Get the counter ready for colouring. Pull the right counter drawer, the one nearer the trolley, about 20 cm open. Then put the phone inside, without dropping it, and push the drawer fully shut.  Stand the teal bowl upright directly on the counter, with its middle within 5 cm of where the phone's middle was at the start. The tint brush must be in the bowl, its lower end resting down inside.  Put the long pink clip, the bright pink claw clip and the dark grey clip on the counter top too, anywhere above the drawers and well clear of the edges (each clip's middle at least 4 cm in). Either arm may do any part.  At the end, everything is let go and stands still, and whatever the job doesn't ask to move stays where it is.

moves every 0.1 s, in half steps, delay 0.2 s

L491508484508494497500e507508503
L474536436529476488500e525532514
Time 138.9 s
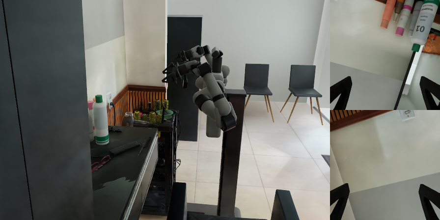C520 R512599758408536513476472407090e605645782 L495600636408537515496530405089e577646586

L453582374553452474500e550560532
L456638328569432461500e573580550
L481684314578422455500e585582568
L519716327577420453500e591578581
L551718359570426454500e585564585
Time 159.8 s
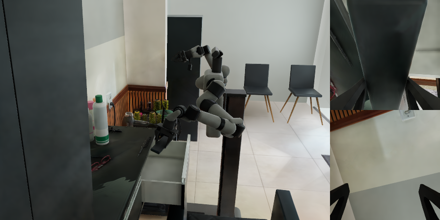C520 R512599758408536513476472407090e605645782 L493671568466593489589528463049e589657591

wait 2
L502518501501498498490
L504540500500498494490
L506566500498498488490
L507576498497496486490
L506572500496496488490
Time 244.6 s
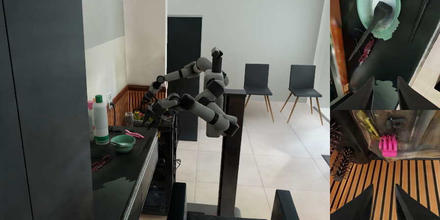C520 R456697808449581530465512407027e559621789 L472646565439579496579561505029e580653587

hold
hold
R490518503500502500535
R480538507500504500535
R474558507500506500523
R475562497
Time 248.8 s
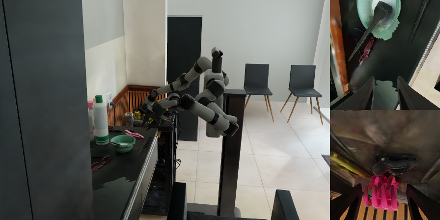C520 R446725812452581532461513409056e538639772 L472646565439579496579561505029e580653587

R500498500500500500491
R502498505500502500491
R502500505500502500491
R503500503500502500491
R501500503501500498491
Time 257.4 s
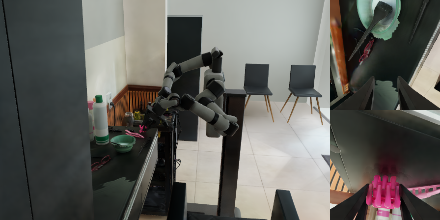C520 R466679639441581505511514402037e517609720 L472646565439579496579561505029e580653587

R500498496
hold
hold
hold
R500500500500500500515
R500500500500502500515
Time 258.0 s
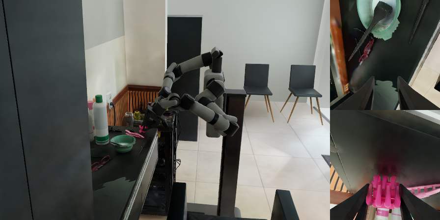C520 R465679638441581504512514402037e517610720 L472646565439579496579561505029e580653587

R500500500500500500510
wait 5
R500484500
R500466500
R507440505
R512422513
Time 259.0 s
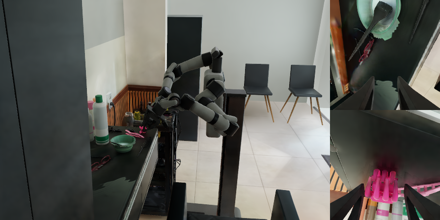C520 R466677637441581504512513402051e517609721 L472646565439579496579561505029e580653587

R518420531
R528426539
R527446534e516446530
R517458528e518446520
R504474517
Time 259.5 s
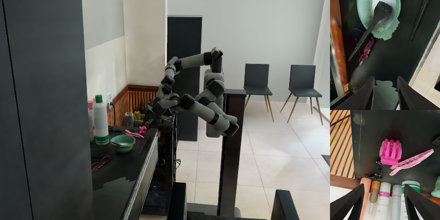C520 R472659640441581502513513402051e518600726 L472646565439579496579561505029e580653587

R501492509
R500500506
R500502504
R500502504
hold
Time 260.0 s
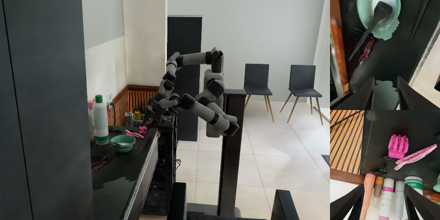C520 R473655642440580504513514402051e520594728 L472646565439579496579561505029e580653587

hold
hold
hold
hold
hold
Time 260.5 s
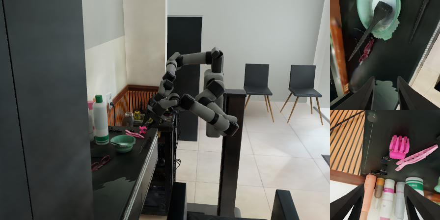C520 R473655643441581504512514402051e520594729 L472646565439579496579561505029e580653587

hold
hold
hold
hold
hold
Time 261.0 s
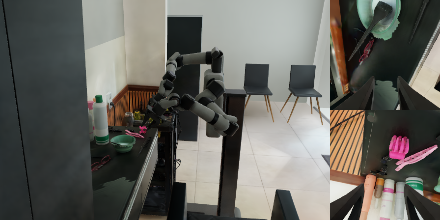C520 R473655643441581504512514402051e520594729 L472646565439579496579561505029e580653587

hold
hold
hold
hold
hold
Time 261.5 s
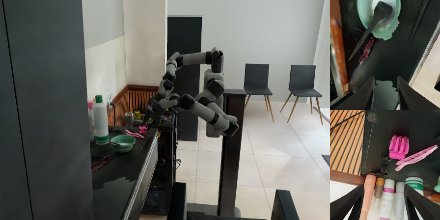C520 R473655643441581504512514402051e520594729 L472646565439579496579561505029e580653587

done
